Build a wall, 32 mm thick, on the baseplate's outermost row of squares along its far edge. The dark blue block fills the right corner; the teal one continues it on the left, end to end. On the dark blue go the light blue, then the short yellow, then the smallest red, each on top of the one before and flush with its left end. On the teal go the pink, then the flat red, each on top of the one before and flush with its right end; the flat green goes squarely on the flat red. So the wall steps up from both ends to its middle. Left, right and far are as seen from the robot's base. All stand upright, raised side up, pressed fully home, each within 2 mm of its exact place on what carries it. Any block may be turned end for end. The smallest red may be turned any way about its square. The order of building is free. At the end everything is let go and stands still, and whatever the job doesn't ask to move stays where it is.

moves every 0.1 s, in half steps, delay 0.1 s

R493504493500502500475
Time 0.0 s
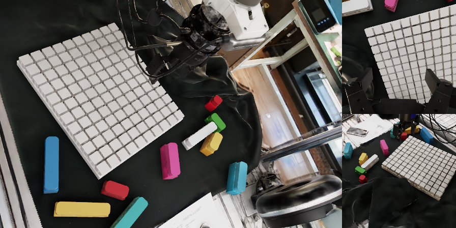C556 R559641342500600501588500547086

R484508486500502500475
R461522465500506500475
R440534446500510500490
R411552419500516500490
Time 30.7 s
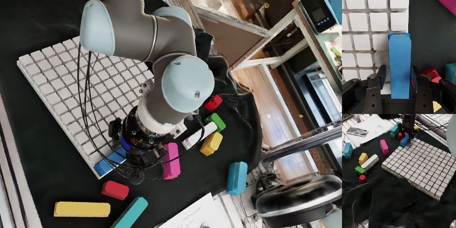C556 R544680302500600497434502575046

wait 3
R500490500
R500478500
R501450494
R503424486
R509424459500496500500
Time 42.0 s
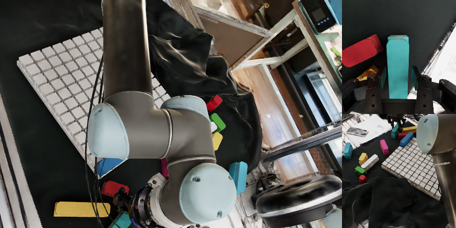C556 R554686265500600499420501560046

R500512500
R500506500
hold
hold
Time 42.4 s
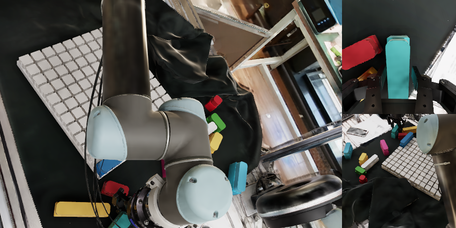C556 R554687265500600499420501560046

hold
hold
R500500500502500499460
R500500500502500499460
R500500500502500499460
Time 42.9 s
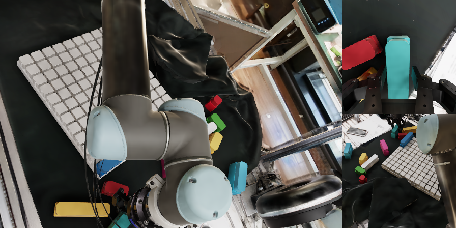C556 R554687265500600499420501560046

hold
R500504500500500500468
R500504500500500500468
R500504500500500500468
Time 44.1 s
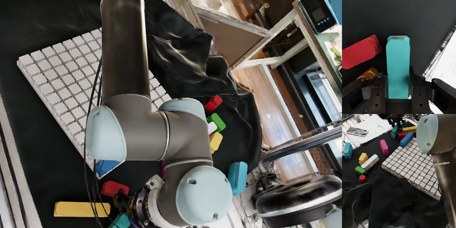C556 R554686265500600500420501560031

R500494500
R500494500
R500496500
R500496500
R500496500
R500496500
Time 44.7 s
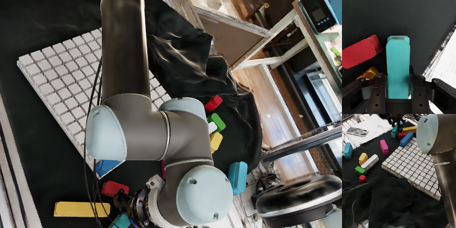C556 R553686265500600500420501560031

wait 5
R502498499
R502494499
R502492499
R500492500
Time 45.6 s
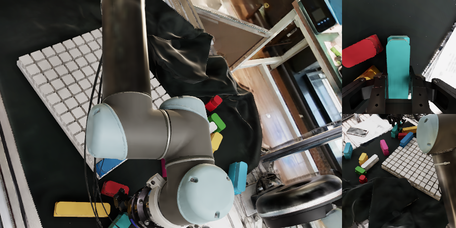C556 R554685265500600499420501560031

R500496500
hold
hold
hold
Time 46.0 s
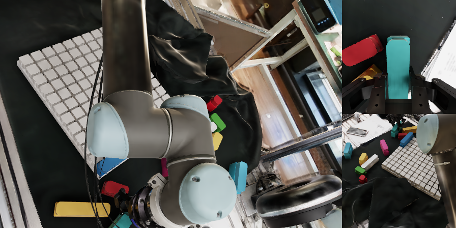C556 R554684265500600499420501560031

hold
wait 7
R500486500
R501474502
R505442516
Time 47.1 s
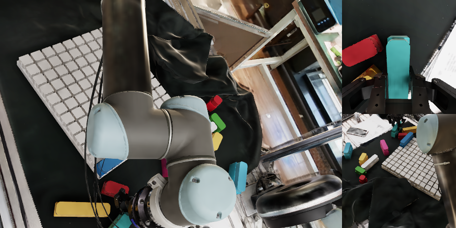C556 R554684265500600499420501560031

R510414531500504500490
R525390569500506500490
R538372604497510499490
R549376640498512501490
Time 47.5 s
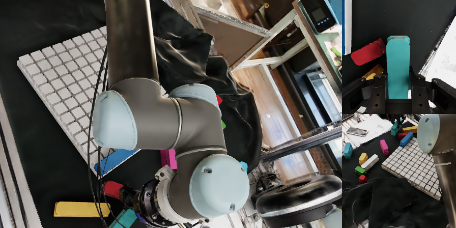C556 R555674270500600500421500561031

R558384665500514500490
R564398682500516500490
R564410694500516500490
R566430700498518501490
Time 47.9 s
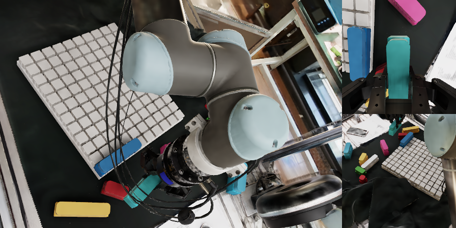C556 R562661289500600500425500566031

R564444704497518499490
R555476690497518499490
R546504677497516499490
R529548635500514500490
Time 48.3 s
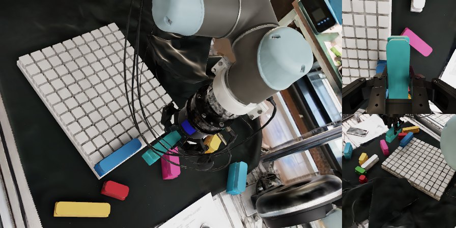C556 R570656313500600499430501572031

R513582598500510500490
R499598558500508500490
R489602528
R488584510
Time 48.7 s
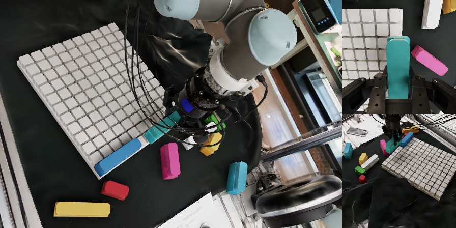C556 R571666324500600499433500574031

R488566500
R492544498
R493530497
R494518499
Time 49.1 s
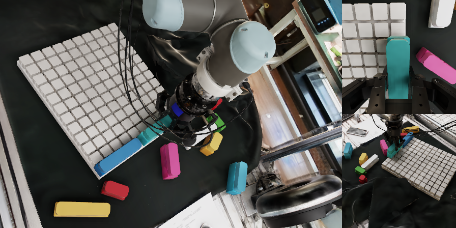C556 R570673324500600499434501575031

R497510499
R497504499
hold
hold
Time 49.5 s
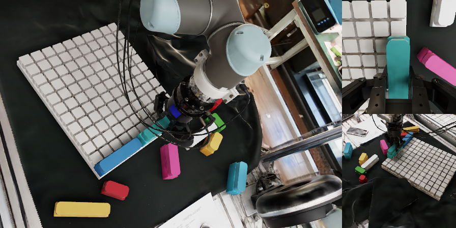C556 R569674324500600499434501575031

hold
R497502499
R496504498
R496510498
R496514498
R496518498
R499520498
R499520498
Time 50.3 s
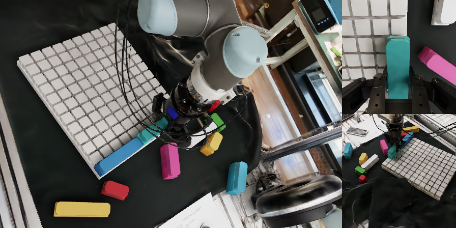C556 R569676324500600499434501575031

R500518500
R500516500
R500512500
R500510500
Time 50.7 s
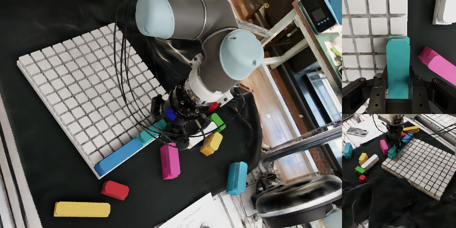C556 R569678323500600499434501575031

R501508502
R501504502
hold
hold
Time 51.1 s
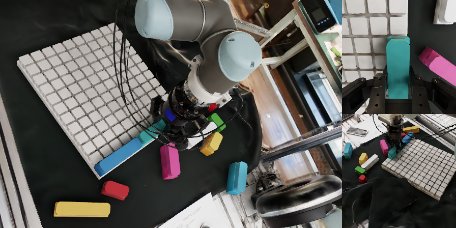C556 R569679323500600499434501575031

R501504502
R500510500
R500514500
R500516500
R500516500
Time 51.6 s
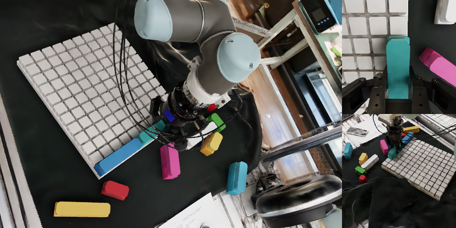C556 R569680324500600499434501575031

R500514500
R500510500
R500508500
R500504500
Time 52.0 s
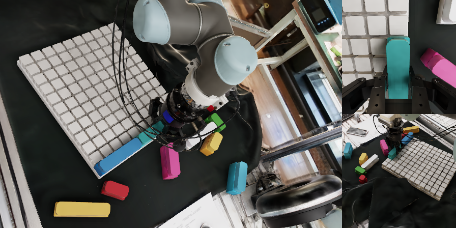C556 R569682324500600499434501575031

R500506500
R500506500
R500506500
R500506500
R500506500
R500504500
R500504500
R500506500
R500506500
R500504500
R500504500
R500504500
R500504500
R500506500
R500502500500498500519
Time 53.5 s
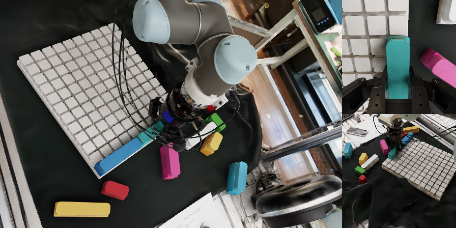C556 R569682324500600499434501575031

R500498500500498500519
R500498500500498500519
R500498500500498500519
R502498499500500500513
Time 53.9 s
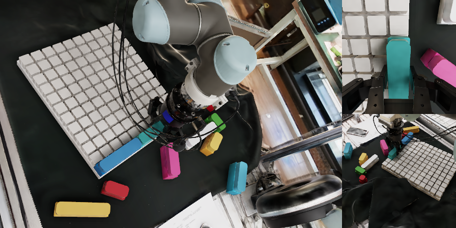C556 R569682324500600499433501575050

hold
R501496497
hold
hold
hold
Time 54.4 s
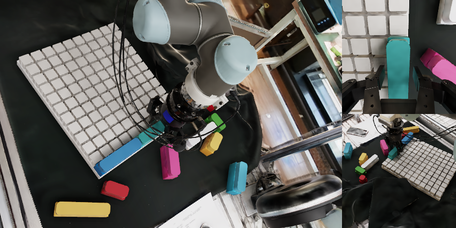C556 R569682324500600499433501575050

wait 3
R500488500
R501474502
R506440498
R512408497500496500500
R547398484500488500500
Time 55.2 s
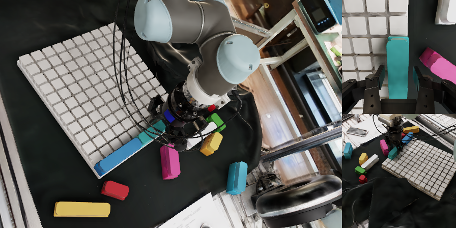C556 R569678323500600499434500575050

R577396472500480500500
R624422456500468500500
R659450444500460500500
R686478434500454500500
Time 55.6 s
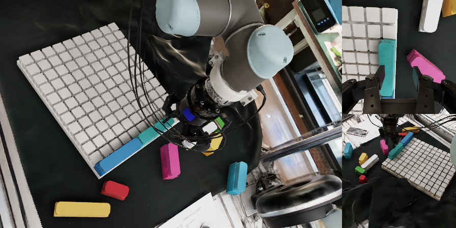C556 R580666319500600499427500568050

R702498430500450500500
R708516429500448500500
R710526428500448500500
R697532434500450500500
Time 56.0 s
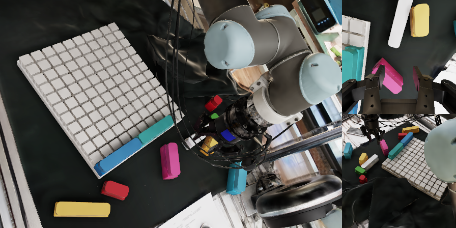C556 R607666309500600499413500549050

R685536437500454500500
R663538446497458499500
R645536452496464498500
R628538459491468494500
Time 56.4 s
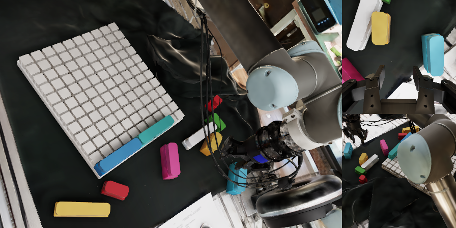C556 R626670302501600499406501535050

R616538462487470491500
R588536470488478493500
R564534478491484494500
R541526486493490497500
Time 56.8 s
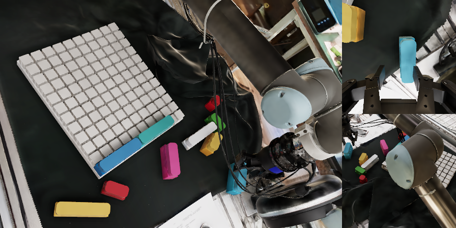C556 R638674298504600495403505524050

R523518492497494499500
R512510497
R506506498
hold
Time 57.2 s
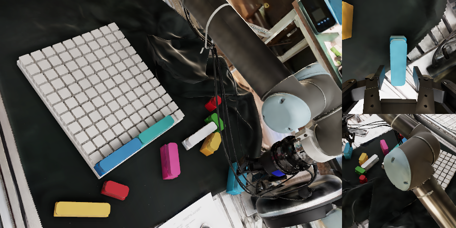C556 R641676297504600494403506522050

hold
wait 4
R500510500
R501524502503498501500
R501548502504498502500
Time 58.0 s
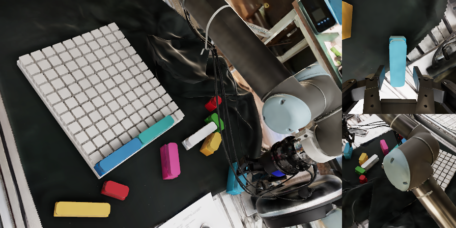C556 R641678297504600494402505521050

R501566502507498503500
R501568502507500503500
R500560500507500503500
R500542500
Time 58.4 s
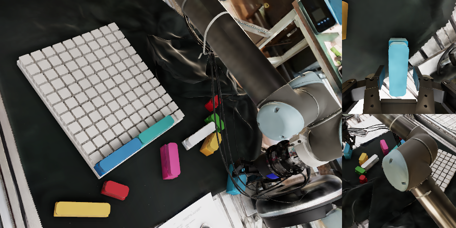C556 R641684297503600496402504521050

R500528500
R500514500
R498508501
R497504499
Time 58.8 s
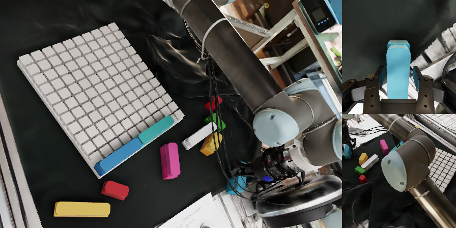C556 R641688297502600497402503521050

hold
hold
hold
R502496499
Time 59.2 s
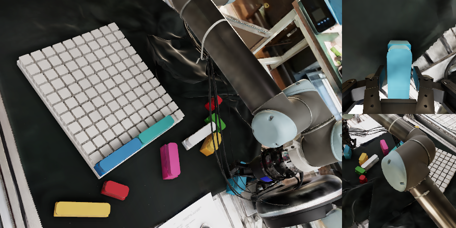C556 R641689298502600498402503521050

R502496499
R502494499
R502494499
hold
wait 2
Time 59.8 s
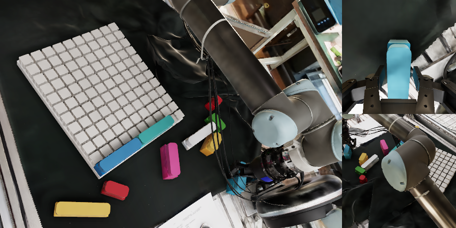C556 R641688297502600497402503521050

hold
hold
hold
R500504500500500500460
R500504500500500500460
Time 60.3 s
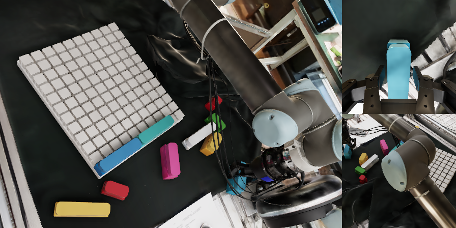C556 R641688297502600497402503521050

R500502500500500500460
hold
R500500500500502500465
R500500500500502500467
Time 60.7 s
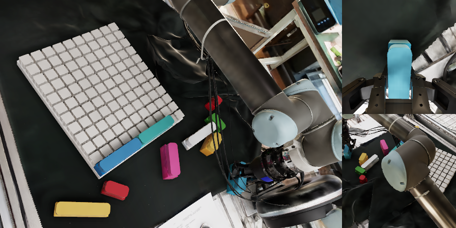C556 R641688297502600498402503521032

R500490500498502501467
R498482501497500499467
R500462500
R500444500495500496490
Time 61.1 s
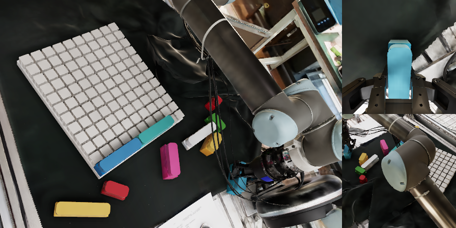C556 R641687297502600497402503521032

R500444500
R500450500
R500464500
R500476500
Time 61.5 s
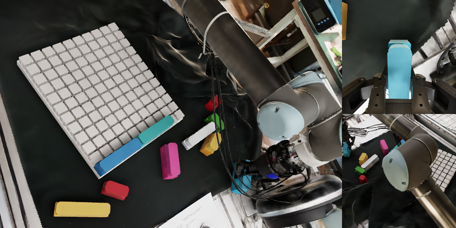C556 R641681298504600495402504521032

R499482498
R499486498
R499490498
R499494498
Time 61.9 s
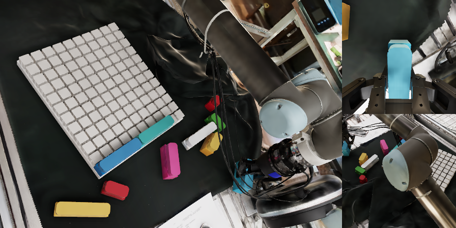C556 R641680297504600495402505521032

R499494498
hold
hold
hold
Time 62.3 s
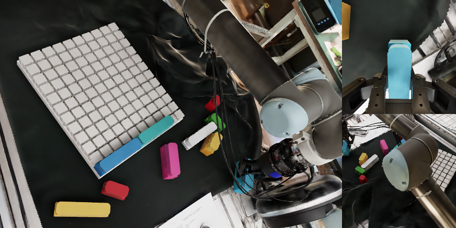C556 R641679297504600495402505521032

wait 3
R494490502
R489480502498502501490
R456464505502508503490
R422452507506514506490
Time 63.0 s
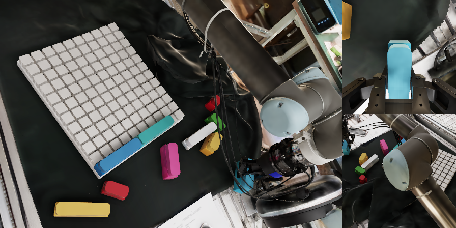C556 R640678297504600495403505522032

R382448509509522506490
R353446511509528506490
R325452512508534505490
R306456515505538504490
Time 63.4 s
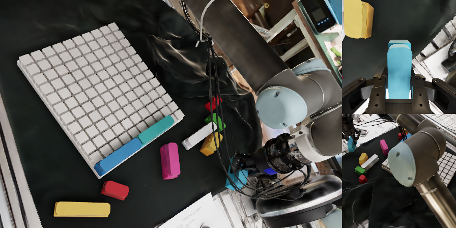C556 R626671298501600498405502531032

R291462515501540502490
R281466517501542502490
R276474517498542501490
R274478518498542501490
